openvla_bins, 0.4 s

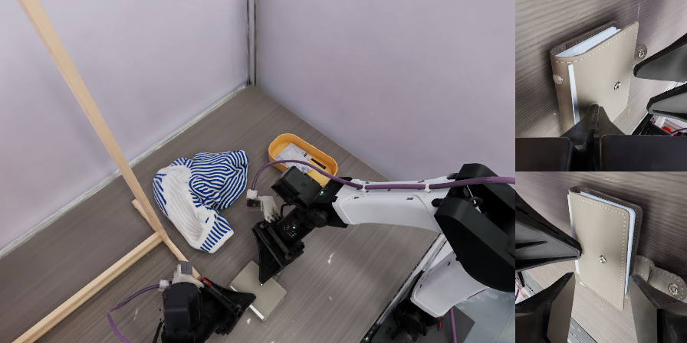R 23 215 708, -64 66 39, 48 -5 87, 45. L -21 264 695, 43 -23 88, 41 -81 -41, 0. Camera 759, 0 -54 -84

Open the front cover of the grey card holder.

128 129 128 127 127 128 130 128 128 128 128 127 127 1
